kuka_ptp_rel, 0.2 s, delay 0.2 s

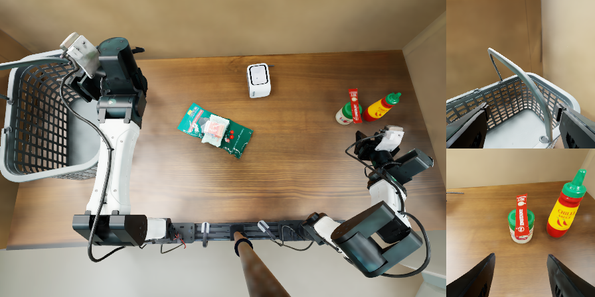R joints -52 80 35 9 -41 -23, 310 -461 151, 90 -7 -44, -8 -100 -1, 60. L joints -1 91 93 -20 -68 -12, 404 404 424, 38 92 -12, 92 -39 -9, 72. Camera 43 34 905, 29 1 -96, -2 -100 -2

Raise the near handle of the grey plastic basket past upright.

R: GRIP(60.3)
L: PTP_REL {A1 2.31, A2 -3.00, A3 -1.22, A4 -6.81, A5 3.80, A6 -7.30}
L: GRIP(72.1)
